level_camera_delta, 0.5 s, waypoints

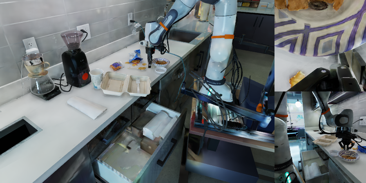R 100 617 1299, 0 100 1, 4 1 -100, 9. Camera 630, 0 56 83, 100 0 0

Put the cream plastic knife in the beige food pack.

R484489498500500500491
